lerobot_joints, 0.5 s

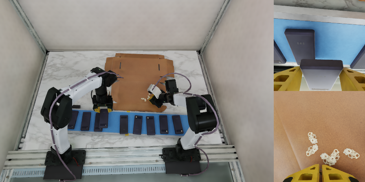R joints 10 97 41 -4 -33 -41, 330 -162 27, 33 60 -73, 86 -51 -3, 3. L joints -34 111 87 -83 10 -33, 223 110 98, -33 0 -94, 0 -100 0, 45. Camera -157 -26 977, 50 -5 -87, -3 -100 4
{"right_j1.pos": 9.6, "right_j2.pos": 97.0, "right_j3.pos": 40.7, "right_j4.pos": -3.9, "right_j5.pos": -33.3, "right_j6.pos": -41.4, "right_grip.pos": 3, "left_j1.pos": -33.8, "left_j2.pos": 110.5, "left_j3.pos": 87.2, "left_j4.pos": -82.7, "left_j5.pos": 10.5, "left_j6.pos": -33.1, "left_grip.pos": 49}

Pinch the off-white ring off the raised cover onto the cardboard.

{"right_j1.pos": 9.0, "right_j2.pos": 96.5, "right_j3.pos": 41.1, "right_j4.pos": -3.0, "right_j5.pos": -35.7, "right_j6.pos": -42.8, "right_grip.pos": 0, "left_j1.pos": -34.0, "left_j2.pos": 110.0, "left_j3.pos": 86.9, "left_j4.pos": -82.7, "left_j5.pos": 9.7, "left_j6.pos": -32.8, "left_grip.pos": 0}
